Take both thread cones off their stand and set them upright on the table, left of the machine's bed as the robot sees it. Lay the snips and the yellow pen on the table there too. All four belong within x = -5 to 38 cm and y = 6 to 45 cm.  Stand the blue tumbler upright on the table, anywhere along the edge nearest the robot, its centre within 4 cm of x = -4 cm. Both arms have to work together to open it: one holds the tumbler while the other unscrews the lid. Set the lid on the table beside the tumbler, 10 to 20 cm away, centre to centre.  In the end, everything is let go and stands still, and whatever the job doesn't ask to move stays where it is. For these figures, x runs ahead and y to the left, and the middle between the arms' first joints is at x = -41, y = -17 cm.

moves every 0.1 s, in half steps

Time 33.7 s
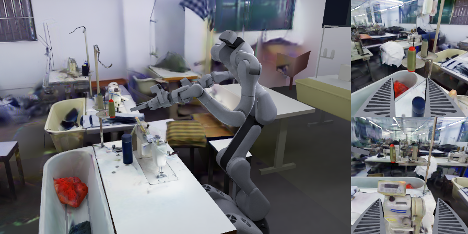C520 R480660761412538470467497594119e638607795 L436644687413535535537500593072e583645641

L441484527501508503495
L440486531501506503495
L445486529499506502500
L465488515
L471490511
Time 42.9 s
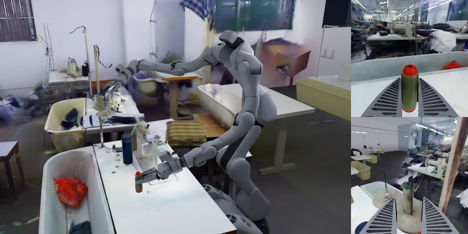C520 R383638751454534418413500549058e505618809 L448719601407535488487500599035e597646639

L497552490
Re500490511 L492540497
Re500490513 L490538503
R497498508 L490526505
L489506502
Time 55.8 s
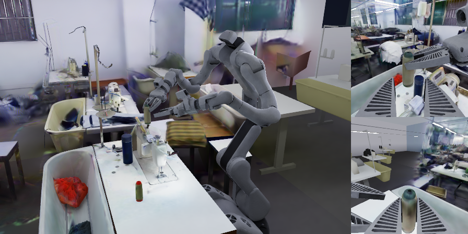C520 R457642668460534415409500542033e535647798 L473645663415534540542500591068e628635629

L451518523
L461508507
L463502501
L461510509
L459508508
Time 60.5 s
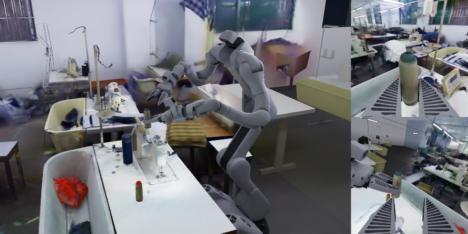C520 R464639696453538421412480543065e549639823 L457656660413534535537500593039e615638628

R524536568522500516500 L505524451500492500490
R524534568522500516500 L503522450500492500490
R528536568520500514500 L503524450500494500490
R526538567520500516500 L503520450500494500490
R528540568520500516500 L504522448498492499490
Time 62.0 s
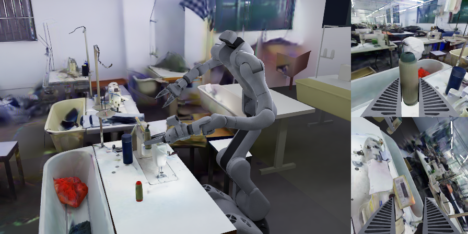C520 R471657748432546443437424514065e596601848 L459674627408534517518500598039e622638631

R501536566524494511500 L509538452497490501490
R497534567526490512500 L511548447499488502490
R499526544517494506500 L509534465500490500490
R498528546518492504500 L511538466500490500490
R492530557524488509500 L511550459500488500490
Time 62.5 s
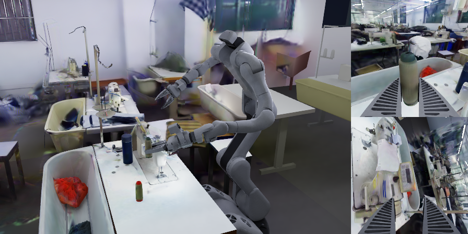C520 R469663761431550447444417495065e598595849 L461683617406534510510500599039e622640633

R489538571530486511500 L515568459500486500490
R490538567530486511500 L514568467500488500490
R489536566528486510500 L516572474500488500490
R489536566528484510500 L516572478500488500490
R489536566530484511500 L516574485500488500490
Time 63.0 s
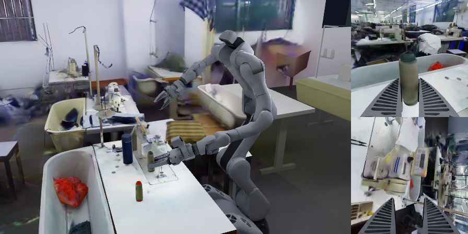C520 R465672778432555452456417467065e596590851 L464700610406534500500500600038e621643638

R489536566530486511500 L518574485500486500490
R489536566528484510496 L517574487500486500490
R487536565530484511500 L516572487500488500490
R485538563532482512500 L513570488499490502490
R483536558532478512500 L511568487499490502490
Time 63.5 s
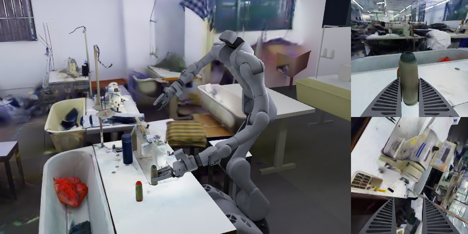C520 R461680795432560458472425440061e591588853 L468719607407534490489500599038e617647643

R482538549533476510500 L508570490500492500490
R483538541531476509500 L505570491500494500490
R483536528529474508500 L500560494
R482536521529472508500 L497552497
R481536510527470508495 L494530498
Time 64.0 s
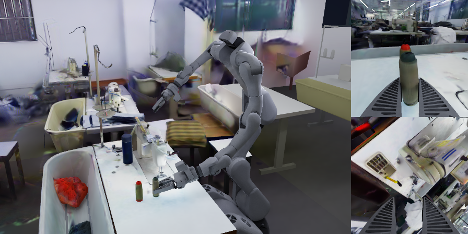C520 R457689803436565459494443418060e582588854 L470735606407535487486499599038e607649644

R482534504527470508495 L494512498
R482534498528468506500 L496500499497500501531
R481534495526468505500 L499500502497500501531
R481534495526468505500 L500498500499500502521
R481534495528468506500
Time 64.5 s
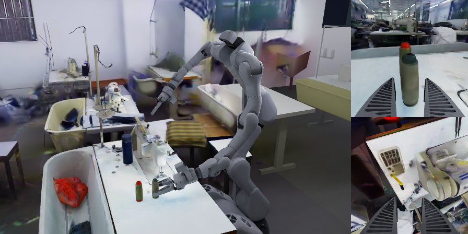C520 R452698803443571459521465409056e569589854 L469736606407534486486500599067e605649644

R481534493528470506500e455514494
R481534493526470505500e457516490
R475528493525470507494 L506470500
R475526493525468507494 L512442502
R488518493514480503500 L516462502
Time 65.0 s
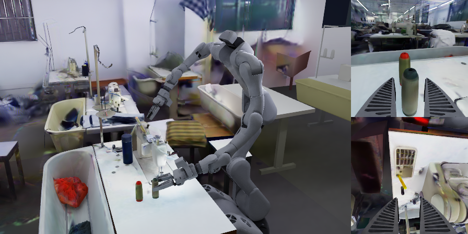C520 R448705802450577462546486412049e559591852 L469728607406533487486500599067e611649645

R491518497512486502500 L520466503
R490522498516482502500 L519448501
R486522497518480504500e474514490 L520434503
R492514497510488502500e489516494 L518466504
R481500493508490503500 L516470502
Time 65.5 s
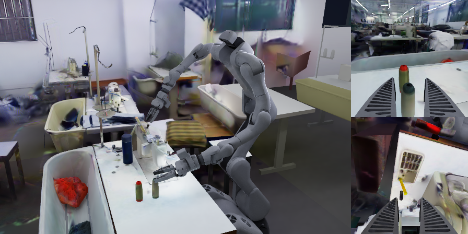C520 R446710802454581464557497418049e554593851 L472716608407533487486500599067e623647646

R480502497511488506500 L515462499
R490512498511488504500 L513458500
R490510498508490503500 L513470500
R492508499508490501500 L511476500
R494506498506492500500 L511480500
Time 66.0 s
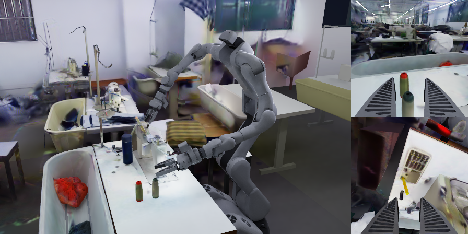C520 R444712802455583466565504424049e550593849 L473706608407533487486500599067e628646646

R496504499e501514498 L509490499
R494506500506494502500e499516497 L507500498
R475494493506492507500 L505504498
R479498492507490505500 L504504495
R488506498508490503500 L504504495
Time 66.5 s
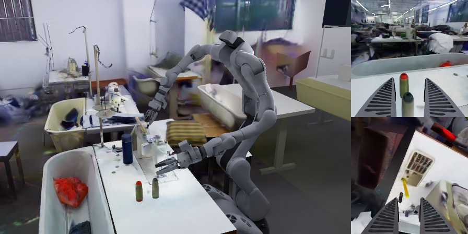C520 R444715802457584468570509429049e548595849 L474705608407533487486500599067e630645646

R489506496508490503500 L503502497
R482498496507490505500
R477492492504492506500
R488494493
R489492494
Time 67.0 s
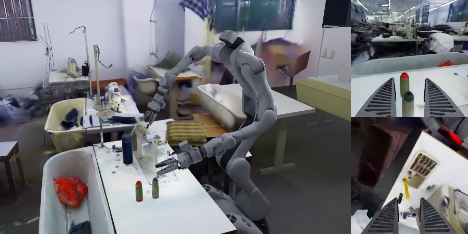C520 R442716801457585469573513433049e546597848 L474706608407534487486500599067e630645646

R495496496
hold
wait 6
R486522493507490505495
R472546483512478509495
R431524468511472517500
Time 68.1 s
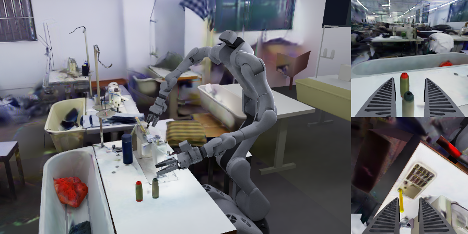C520 R446726803461587472578515439044e546601847 L474706608407534487486500599067e630645646

R407510457510470521500e485596467
R410512454506476517500e492610459
R425518449501486513500e489598453
R450516462497494508500
R470518478
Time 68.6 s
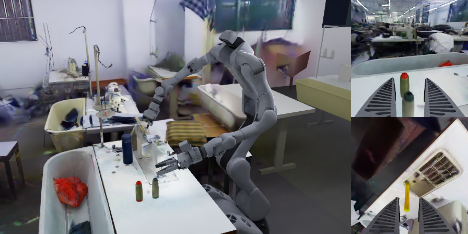C520 R433732796458585470584525453044e543618840 L474706608407534487486500599067e630645646

R481508489497500501463
R490500492499500502463
R497498497499500502481
hold
hold
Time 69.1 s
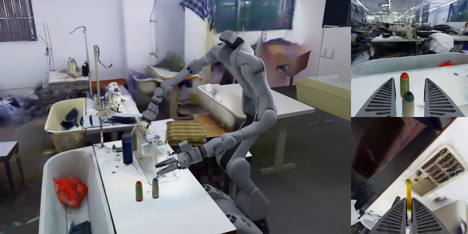C520 R432733795457585470584526453010e543620838 L474706608407534487486500599067e630645646

hold
R502468488
R506438477
R520428480493510495500e519468524
R539442493487522489500e533480521
R563476504481528482500
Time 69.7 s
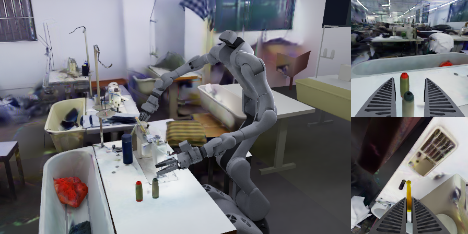C520 R431715791454583467579521442010e546615842 L474706608407534487486500599067e630645646

R565492509480530480500
R555492512479530482500
R549490507480528484500e546528496
R546490508480528484500e545532493
R542484503478530485500
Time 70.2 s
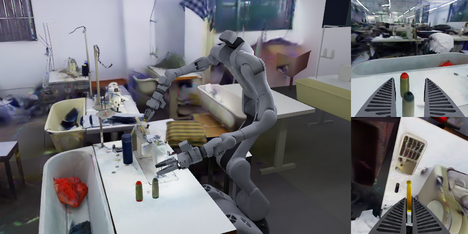C520 R440709793455582464562500422010e555618843 L474706608407534487486500599067e630645646

R537482503480530486500
R540482502480528486500
R527490501488516491500
R517502500496506494500
R507502498
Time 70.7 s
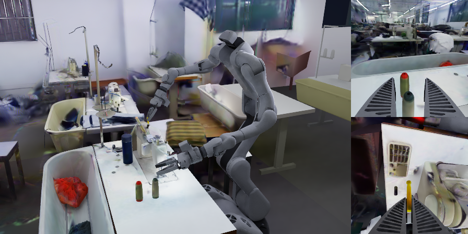C520 R446706794455581463549488414010e561622842 L474706608407534487486500599067e630645646

hold
hold
hold
R529498491492504497500 L524496487500502500505
R559496485486506493500 L547490477501504498505
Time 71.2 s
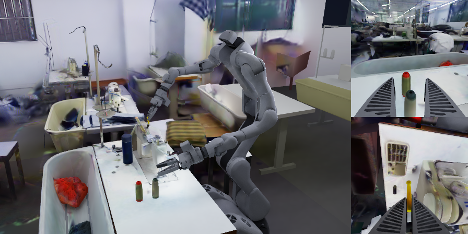C520 R448704792455580461548484413010e564622842 L477705606407534487486500599070e632644646

R560508488488506491500 L540492483
R562510487487506489500 L543494486498504499506
R569504481485508488500 L557492478498506499506
R579504476484508486500 L565488473
R576508466485510484500 L565488473501506498507
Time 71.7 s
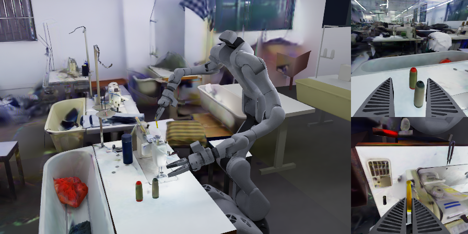C520 R463704787459579453540469414010e574624841 L491702599407535490489500599078e641638644

R570508460485510482500 L567490475501506498507
R565504456485510484500e531504492 L565488475500506500500
R553504449485510482500e517506494 L567490475500506500507
R548508445488508481500 L568492472499506497506
R542508437488508481500 L568492472499506497500
